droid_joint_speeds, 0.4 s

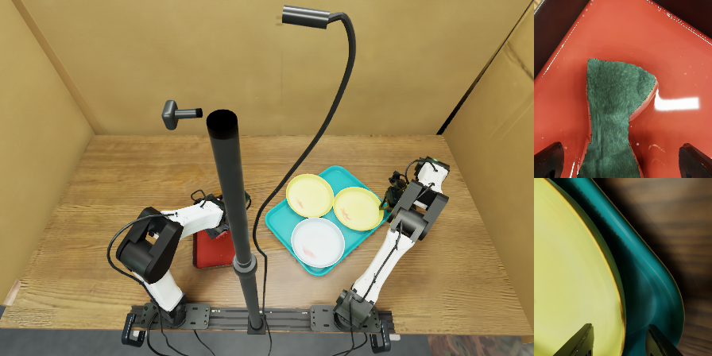R joints -35 140 114 -79 -20 -32, 372 -446 38, 2 40 -92, -8 -91 -40, 27. L joints -31 97 51 -34 -27 -71, 300 156 57, 37 30 -88, 66 -75 2, 66. Camera -163 -40 994, 57 2 -82, 2 -100 -2

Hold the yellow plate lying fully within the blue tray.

[0.02, 0.01, -0.08, 0.10, -0.01, 0.03, 0.83, 0.01, 0.07, -0.06, 0.14, 0.00, 0.00, 0.33]
